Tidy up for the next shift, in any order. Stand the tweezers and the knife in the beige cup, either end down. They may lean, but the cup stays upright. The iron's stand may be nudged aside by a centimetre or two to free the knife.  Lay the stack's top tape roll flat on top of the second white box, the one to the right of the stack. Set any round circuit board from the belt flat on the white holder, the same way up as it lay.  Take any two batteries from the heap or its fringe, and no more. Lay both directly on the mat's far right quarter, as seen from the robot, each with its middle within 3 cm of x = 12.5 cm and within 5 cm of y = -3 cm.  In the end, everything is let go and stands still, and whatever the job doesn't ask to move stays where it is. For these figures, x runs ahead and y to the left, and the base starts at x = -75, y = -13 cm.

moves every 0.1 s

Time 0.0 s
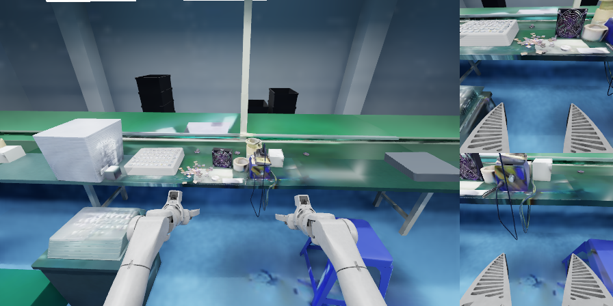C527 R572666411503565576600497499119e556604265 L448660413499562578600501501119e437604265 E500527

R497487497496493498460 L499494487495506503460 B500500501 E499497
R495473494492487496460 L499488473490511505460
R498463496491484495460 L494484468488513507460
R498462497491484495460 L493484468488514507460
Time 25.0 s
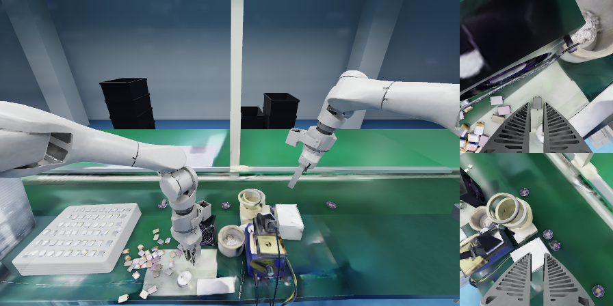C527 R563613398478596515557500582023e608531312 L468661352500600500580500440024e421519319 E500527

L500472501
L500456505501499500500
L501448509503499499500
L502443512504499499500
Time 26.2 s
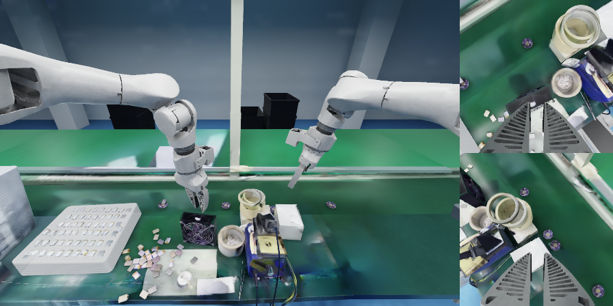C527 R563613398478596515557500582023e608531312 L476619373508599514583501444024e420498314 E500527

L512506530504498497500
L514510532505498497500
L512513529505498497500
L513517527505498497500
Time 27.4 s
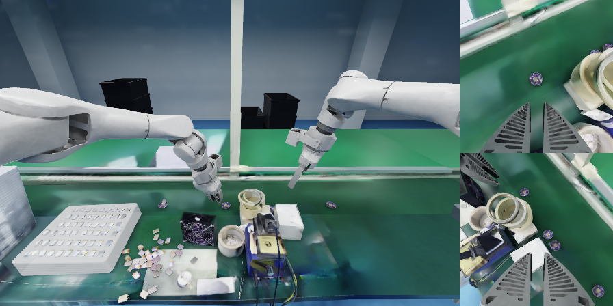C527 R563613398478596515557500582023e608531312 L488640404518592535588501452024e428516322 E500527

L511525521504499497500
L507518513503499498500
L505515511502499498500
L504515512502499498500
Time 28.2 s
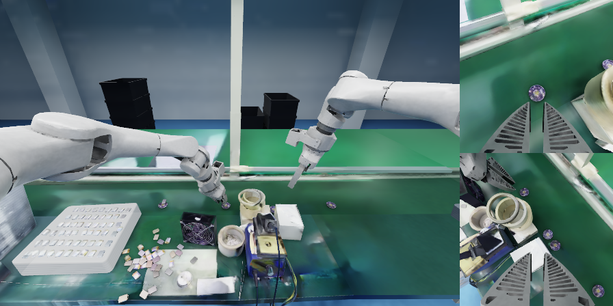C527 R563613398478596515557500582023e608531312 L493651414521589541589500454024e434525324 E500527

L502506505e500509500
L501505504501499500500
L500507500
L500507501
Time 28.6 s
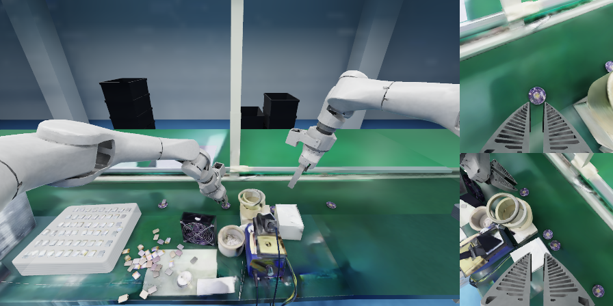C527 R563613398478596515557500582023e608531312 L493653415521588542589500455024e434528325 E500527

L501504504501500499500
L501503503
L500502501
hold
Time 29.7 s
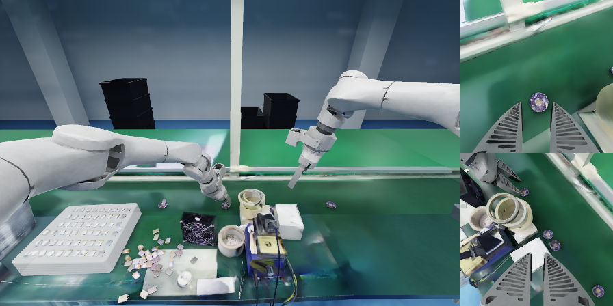C527 R563613398478596515557500582023e608531312 L494655420522587544589500455057e439531325 E500527

L506510506
L505510505
L504510504
L504508502
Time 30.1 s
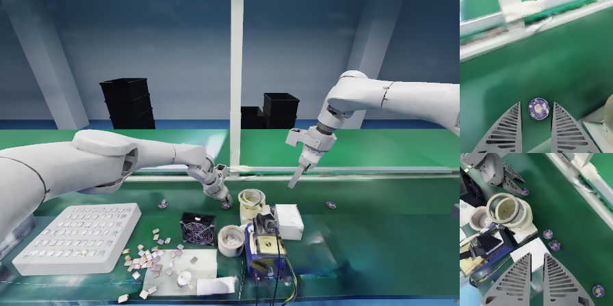C527 R563613398478596515557500582023e608531312 L496658423522587544589500455058e446533326 E500527

L503507500
L502507500
L502507500
L502506500
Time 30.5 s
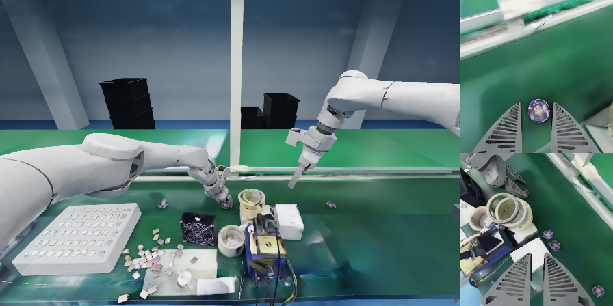C527 R563613398478596515557500582023e608531312 L496661424521587544589500455058e449535326 E500527

L502506500
L501504499
L501502498
L501501499
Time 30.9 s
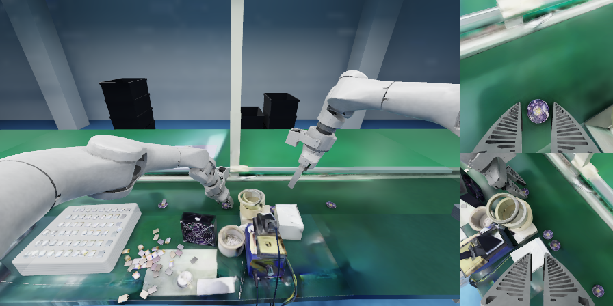C527 R563613398478596515557500582023e608531312 L497662424521587544589500455058e450536326 E500527

hold
hold
L501501498
hold
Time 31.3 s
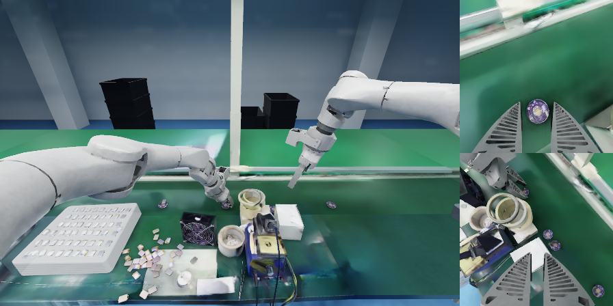C527 R563613398478596515557500582023e608531312 L497662424522587543589500455058e450536326 E500527

hold
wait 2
L499500500500500500495
L499500500500500500495
L499500500500500500494
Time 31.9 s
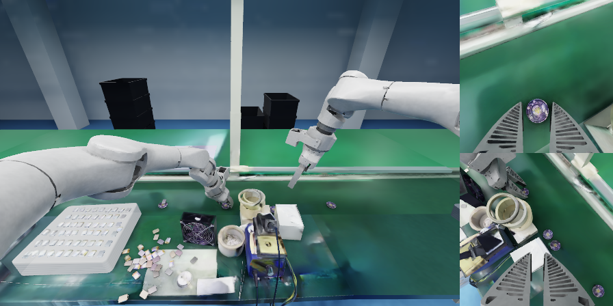C527 R563613398478596515557500582023e608531312 L497662423521587543589500455053e450536326 E500527

L500500500500500500494
L500500500500500500495
L500500500500500500494
L500500500500500500494
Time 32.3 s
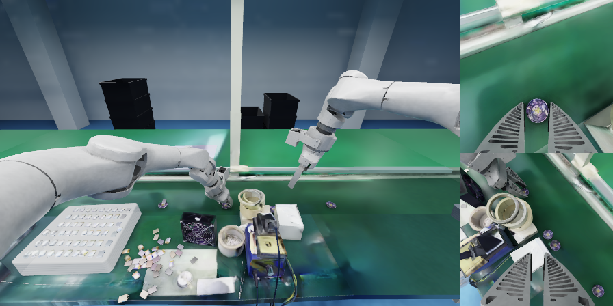C527 R563613398478596515557500582023e608531312 L497662423521588543589501455044e450536326 E500527

L500500500500500500494
L500500501500500500494
L500500501500500500494
L501500500500500500494
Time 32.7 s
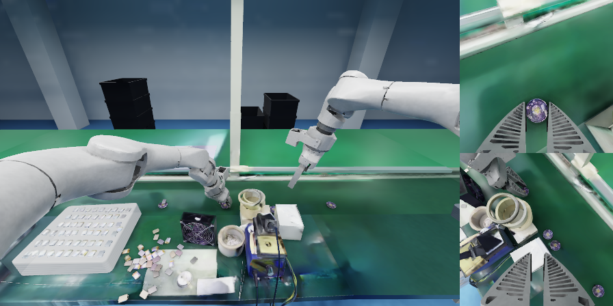C527 R563613398478596515557500582023e608531312 L497662424521587544589501455041e450536326 E500527

L501500499500500500507
hold
L499484498500501499500
L498468496500502499500
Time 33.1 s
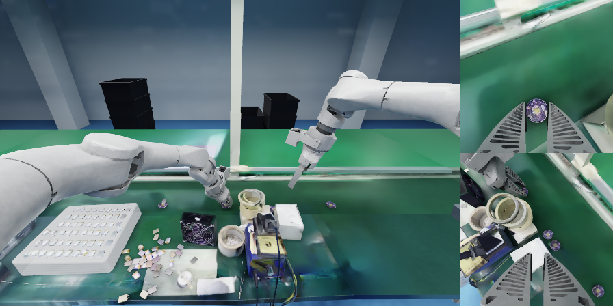C527 R563613398478596515557500582023e608531312 L497659422522588543589500454041e446533326 E500527

L492454488500506500500
L488449479500509500500
L484446475501511500500e445466487
L481446475501511500500e449469483
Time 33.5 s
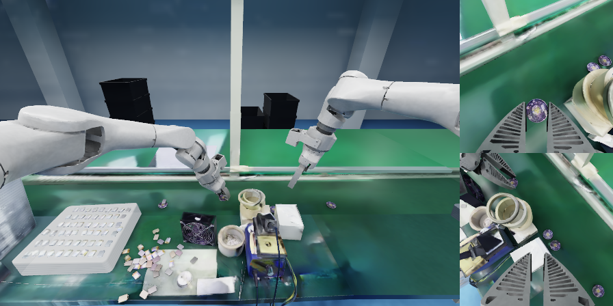C527 R563613398478596515557500582023e608531312 L494640413528587539581500442041e429520323 E500527

L481451472500511500500
L481454470501512501500
L483463471501511500500
L483473472500509500500
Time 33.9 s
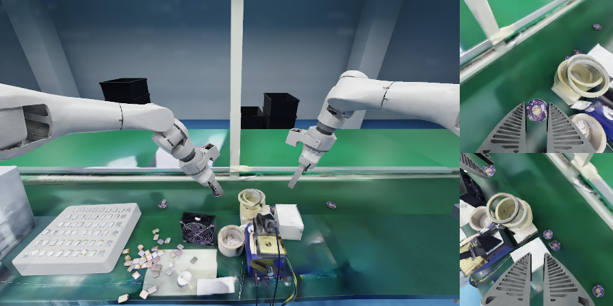C527 R563613398478596515557500582023e608531312 L488624401534587534571500429041e414510314 E500527

L484481475500508500500
L485486473501508500500e472497479
L484490470501509500500e471500477
L483494466500509500500
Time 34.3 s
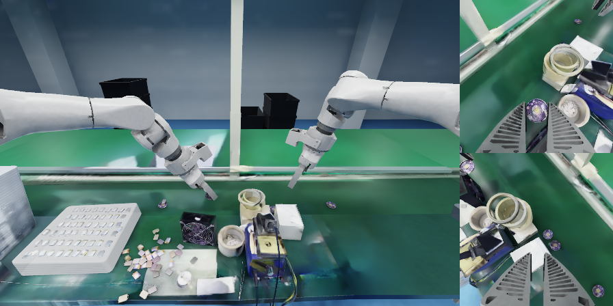C527 R563613398478596515557500582023e608531312 L483619389539587530561500421041e404508306 E500527

L483497467500509500500
L483497467500509500500
L484497467500509500500
L491496480501505499500
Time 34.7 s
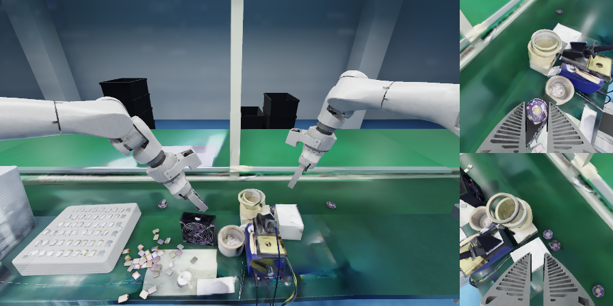C527 R563613398478596515557500582023e608531312 L476619376541588524551500414041e395508297 E500527

L492499480501505499500
L489503473501508500500
L487504469500510499500
L488507471500509499500
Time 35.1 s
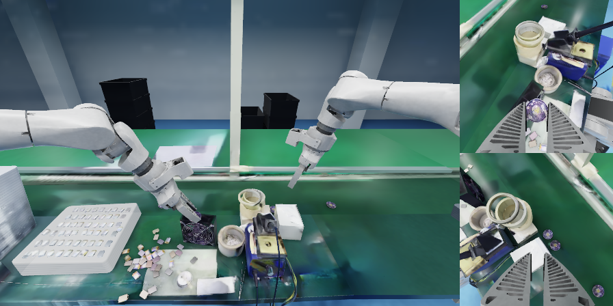C527 R563613398478596515557500582023e608531312 L471622364544588519540500408041e389510289 E500527

L488512472501509499500
L490513473501509499500e487514478
L491518476500508499500
L492526476500508499500
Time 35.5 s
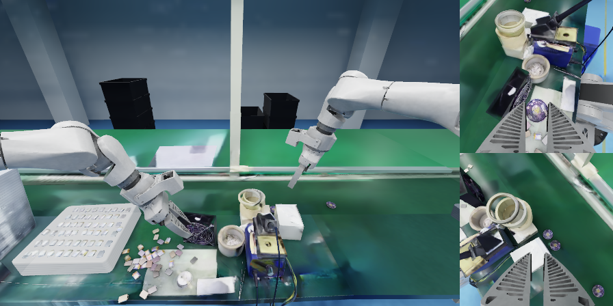C527 R563613398478596515557500582023e608531312 L466628355546588514529501404041e385515281 E500527

L492528476500508499500
L494528478500508499500
L494529479500508499500
L494529481500507499500
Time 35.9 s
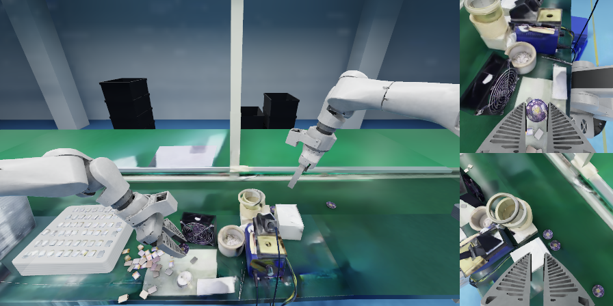C527 R563613398478596515557500582023e608531312 L463640346547588509517501402041e383519279 E500527

L496520486500505499500
L496517489499504500500
L496516490500504500500
L497515490500504500500
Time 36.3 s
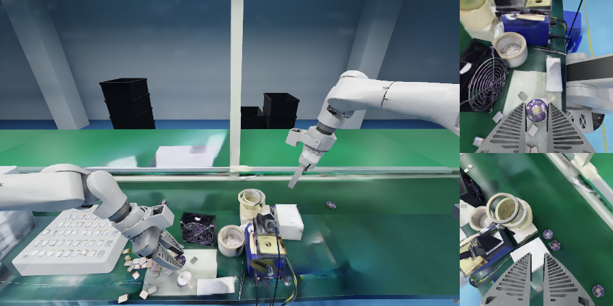C527 R563613398478596515557500582023e608531312 L461647342548588506512500401041e383522279 E500527

L499512491500504499500
L499510494500503499500
L499508495
L500506495500502500500
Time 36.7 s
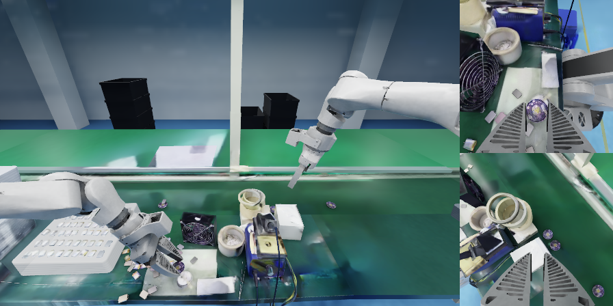C527 R563613398478596515557500582023e608531312 L460651339548588504508500400041e383523279 E500527

L500505496
L500505497
L500505497500502500500e502496505
L500505498e502496506
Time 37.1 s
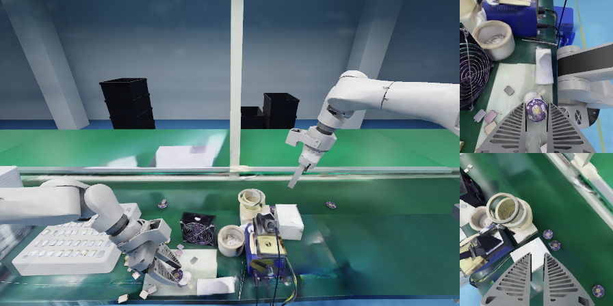C527 R563613398478596515557500582023e608531312 L459654336548588502507498400041e383524280 E500527

L501497507503502499500
L502498505
hold
hold
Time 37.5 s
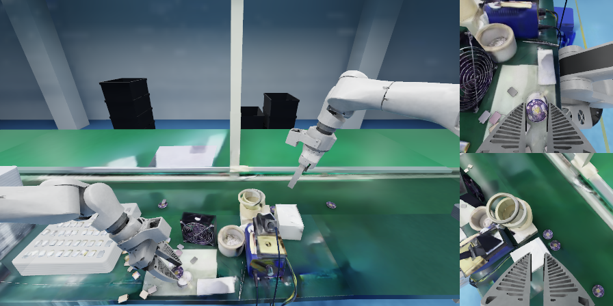C527 R563613398478596515557500582023e608531312 L459654337548587503505500400041e384523280 E500527

hold
hold
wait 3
L505504500
L509508500
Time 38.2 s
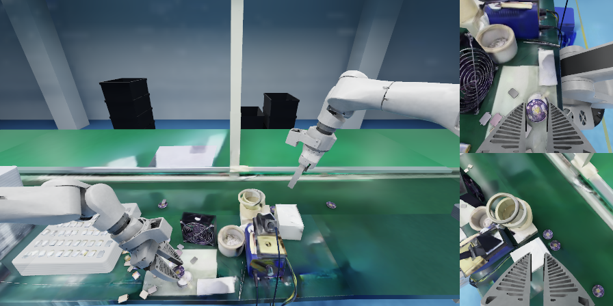C527 R563613398478596515557500582023e608531312 L461654338549587504505501400041e384523281 E500527

L510509499
L508508499
L506506499
L503506499
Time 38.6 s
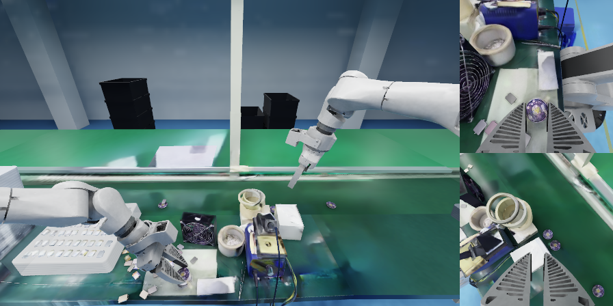C527 R563613398478596515557500582023e608531312 L464657338549587503505501400041e385524285 E500527

L501506499e505496510
L501506499e505495510
L504499508
L504501505
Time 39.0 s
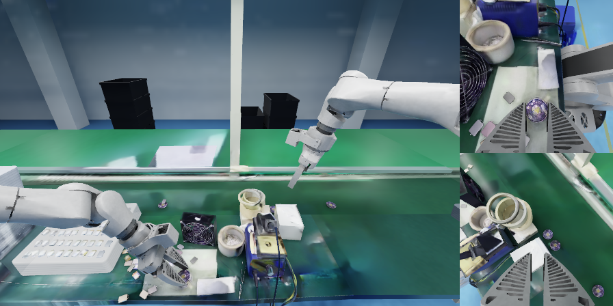C527 R563613398478596515557500582023e608531312 L464660338548587503505501400041e387523287 E500527

L502502500
L502501499
hold
hold
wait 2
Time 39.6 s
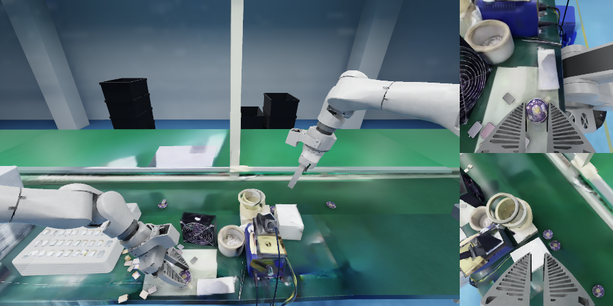C527 R563613398478596515557500582023e608531312 L465660338549587503505501400041e387523288 E500527

hold
hold
hold
L499500500500500500514
L499500500500500500513
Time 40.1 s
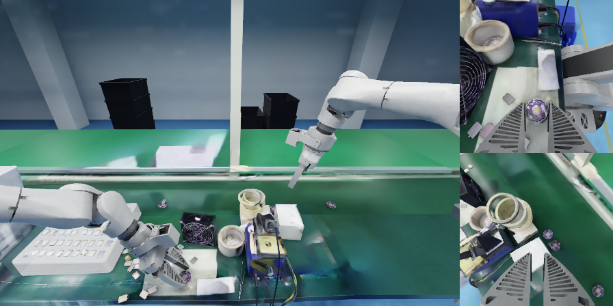C527 R563613398478596515557500582023e608531312 L465660338549587503505501400048e387523288 E500527

L500500500500500500508
hold
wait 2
L495488501500501501500
L490477502
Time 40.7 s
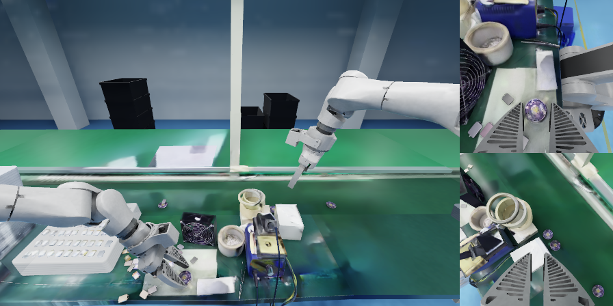C527 R563613398478596515557500582023e608531312 L464657337549587502504500400052e387522287 E500527

L478481513502507504500
L469492519503512507500
L478496518502509505500
L479498517502510505500
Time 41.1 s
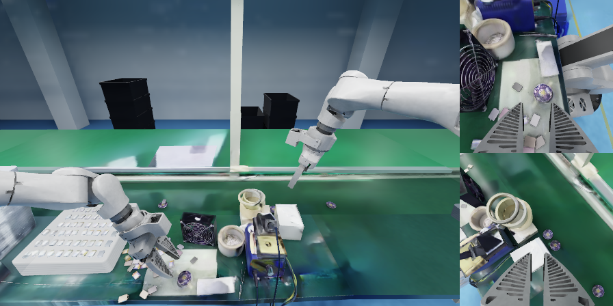C527 R563613398478596515557500582023e608531312 L454654342542591498492502400052e388519288 E500527

L473499519503513507500
L476499518503511506500
L476499518503512506500e512492517
L471500519503514507500e514492519
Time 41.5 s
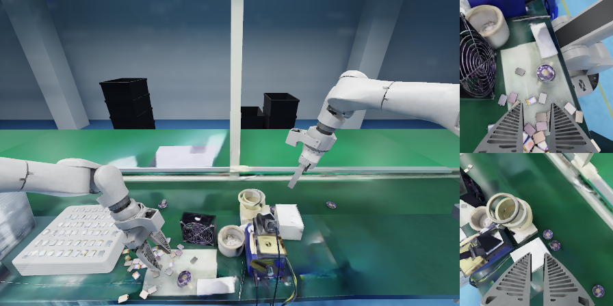C527 R563613398478596515557500582023e608531312 L443654349534594495475504403052e391517294 E500527

L476497519503512506500
L476498518502512506500
L472499519502514507500
L476500516502511506500
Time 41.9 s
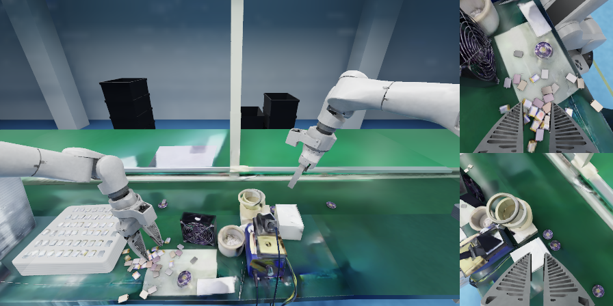C527 R563613398478596515557500582023e608531312 L433654356524597493458504409052e396516300 E500527

L477501515502511505500
L475501516502512506500
L476500515502512506500
L487500509501507503500
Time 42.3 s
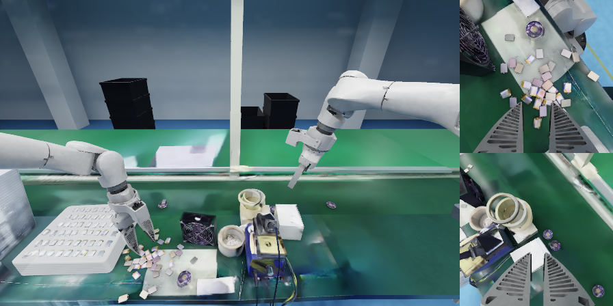C527 R563613398478596515557500582023e608531312 L424654361516598493445503416052e400516304 E500527

L490500507501505503500
L488501508501506503500
L489500508501506503500
L491500507501505502500
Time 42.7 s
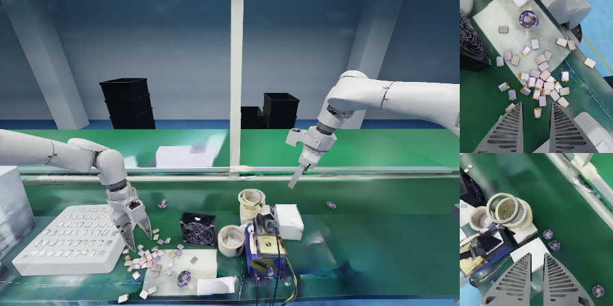C527 R563613398478596515557500582023e608531312 L419654364512599493440501420052e402517306 E500527

L493500506501504502500
L494500505501503502500
L496500504500503501500
L496500504500503501500
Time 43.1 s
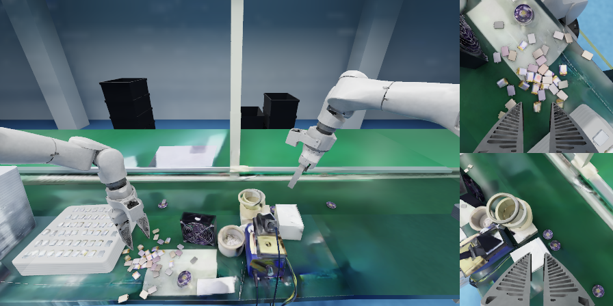C527 R563613398478596515557500582023e608531312 L417654366510599493436501423052e403517308 E500527

L496500504
L495500504501502501500
L496500503501502501500
L499500502
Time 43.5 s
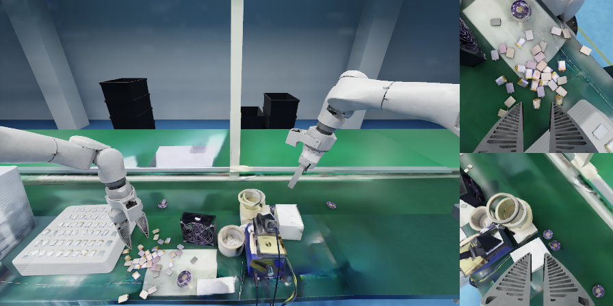C527 R563613398478596515557500582023e608531312 L415654366509599493435500424052e404518308 E500527

hold
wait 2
L500506501500500501495
L501512500500499500495
L500513499500498500494
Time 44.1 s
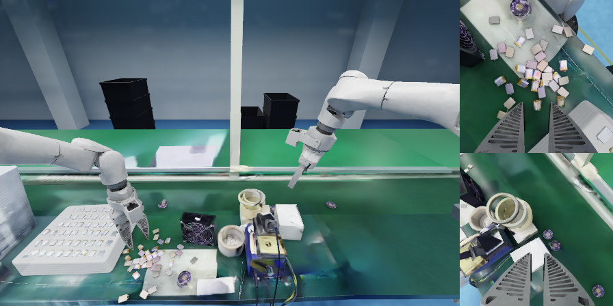C527 R563613398478596515557500582023e608531312 L416657366509599493435501424047e405519309 E500527

L499511499500498501494
L499509500500499501495
L500508500500499500494
L499506500500499500494
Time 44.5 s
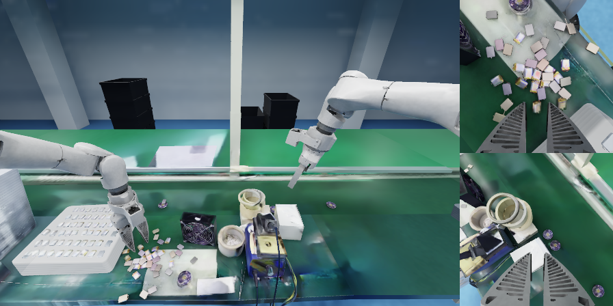C527 R563613398478596515557500582023e608531312 L416660366508599493436500423038e405521310 E500527

L499505500500500500494
L500505501500500500494
L500506500500500500494
L501506500500500500495
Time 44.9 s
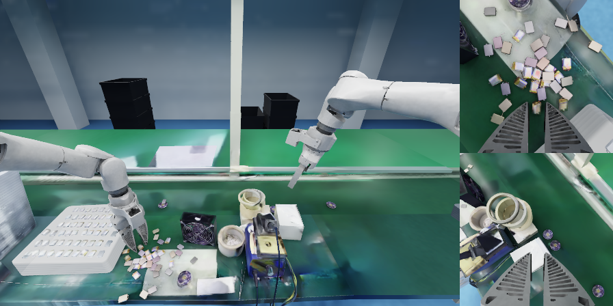C527 R563613398478596515557500582023e608531312 L415662366508599493436500423029e406522310 E500527

L500504500
hold
hold
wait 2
L501500500500500500495
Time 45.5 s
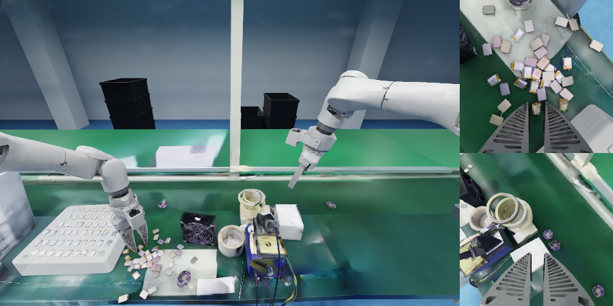C527 R563613398478596515557500582023e608531312 L415663366508599493436500423026e406522311 E500527

L501500500500500500495
L500500500500500500494
L500500501500500500494
L500500501500500500494
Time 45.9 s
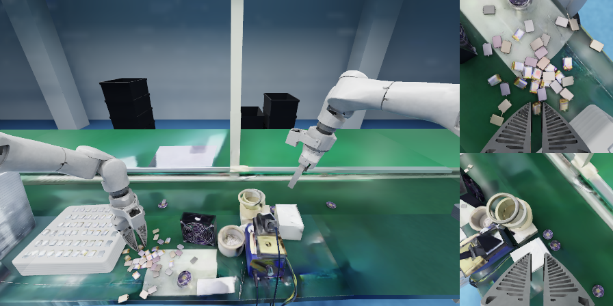C527 R563613398478596515557500582023e608531312 L415663367508599493436500423017e406522311 E500527

L500500500500500500494
L500500499500500500494
L500500499500500500495
L499500500500500500495
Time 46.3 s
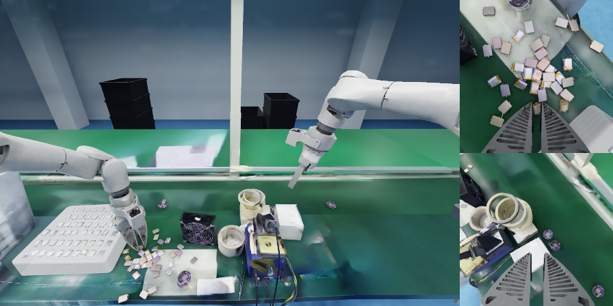C527 R563613398478596515557500582023e608531312 L416663366508599493436500423014e406522311 E500527

L499500501500499500495
L502488499500499500507
L505477497500498500500
L517480494500493500500
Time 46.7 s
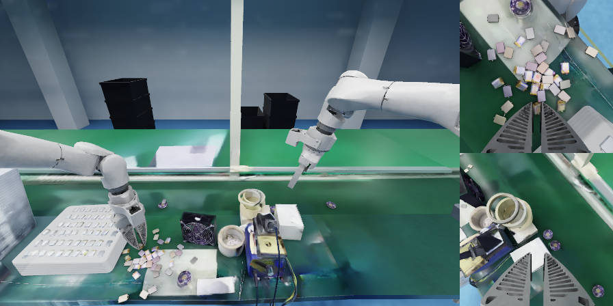C527 R563613398478596515557500582023e608531312 L418658365508599493437500422014e404519309 E500527

L528489490501490500500
L529495487500490500500
L529496487500489500500
L530498486500488500500
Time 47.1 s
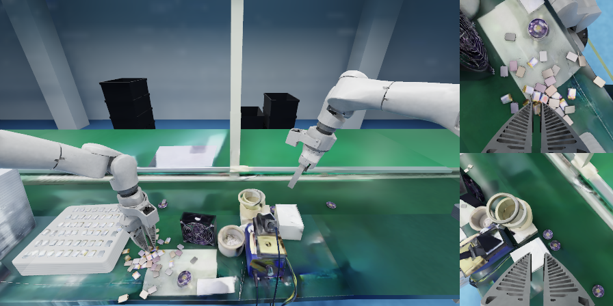C527 R563613398478596515557500582023e608531312 L430656360509599495449500414014e400515305 E500527

L533498485500488500500
L521499491500493500500
L522499492500493500500e498502498
L529499491500490500500e500503500
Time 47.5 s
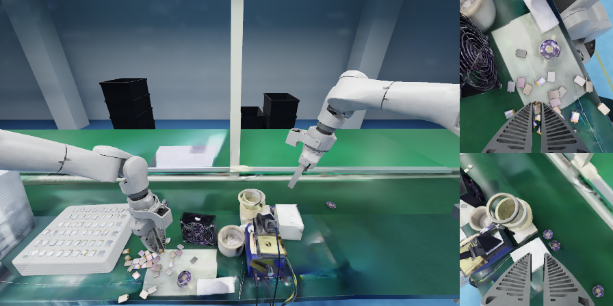C527 R563613398478596515557500582023e608531312 L440655357510599497460501408014e400514304 E500527

L535501485499488500500
L521502490499492501500
L522501494500493501500
L530500495500490500500
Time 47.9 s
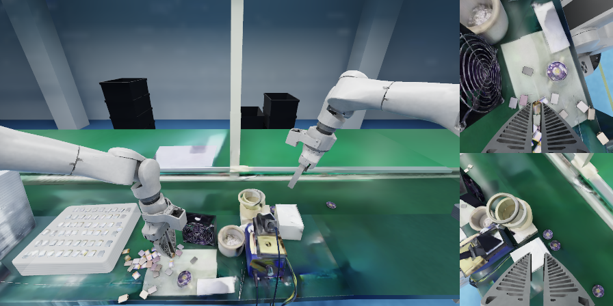C527 R563613398478596515557500582023e608531312 L451655354511599498473501404014e402514306 E500527

L537501492499489500500
L522502493499493501500
L522503495499494501500
L530502497500491500500
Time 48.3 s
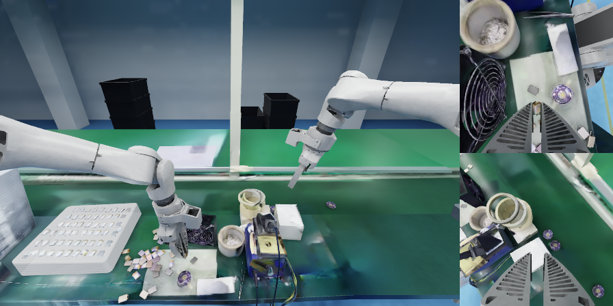C527 R563613398478596515557500582023e608531312 L463655353511599500485501401014e406516310 E500527

L536502496499489501500e516515514
L522503494499493501500e511513510
L519508491498494501500
L522506495499493501500
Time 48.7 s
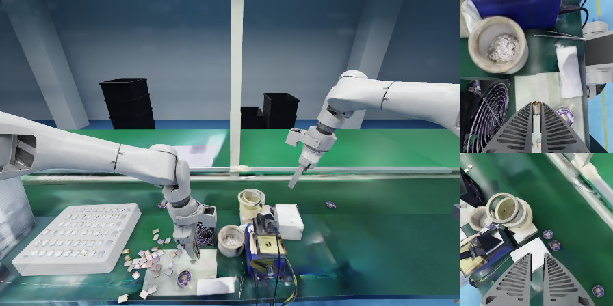C527 R563613398478596515557500582023e608531312 L474655353511599501497501400014e411520314 E500527

L522505497499493501500
L515506495499495500500
L510508496499497500500
L508509497499497501500
